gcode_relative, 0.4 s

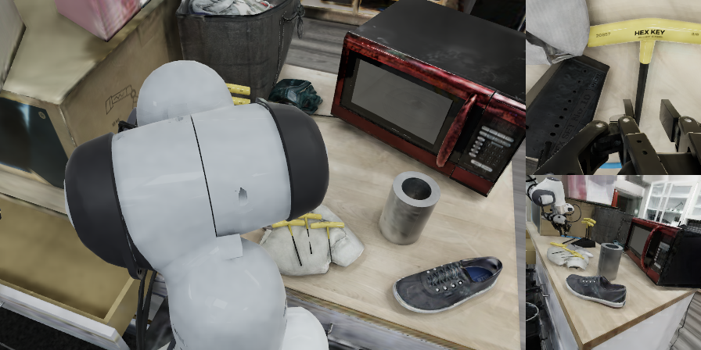R 431 274 83, 27 28 -92, -73 69 0, 31. Camera -151 -93 854, 62 22 -76, 33 -94 -1

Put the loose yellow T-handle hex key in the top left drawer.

G91 G1 X-0.2 Y0.0 Z0.3 A0.0 B0.0 C0.0 S31.3
